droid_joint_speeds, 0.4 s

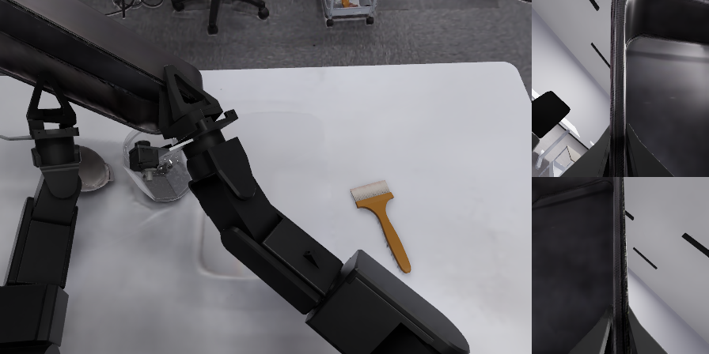R joints -41 4 57 -79 28 -27 8, 544 99 350, 73 48 49, -2 -70 71, 12. L joints 28 -14 3 57 60 -39 23, 600 332 273, 76 6 65, -49 -61 63, 12. Camera 212 -64 720, 46 6 -89, 7 -100 -3

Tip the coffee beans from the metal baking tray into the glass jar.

[0.00, 0.00, 0.00, 0.00, 0.00, 0.00, 0.00, 1.00, 0.00, 0.00, 0.00, 0.02, 0.01, 0.02, -0.01, 1.00]
